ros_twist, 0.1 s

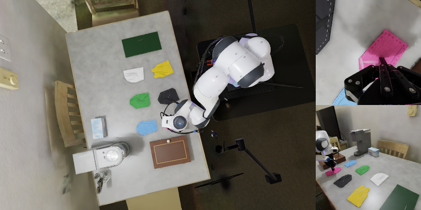R 462 233 24, 0 0 -100, -41 91 0, 1. Camera 574 223 1414, -2 -10 -99, -97 23 0

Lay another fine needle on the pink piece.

twist: {linear: {x: 0.000, y: 0.000, z: 0.000}, angular: {x: 0.00, y: 0.00, z: 0.00}}
gripper: {position: 0.000}
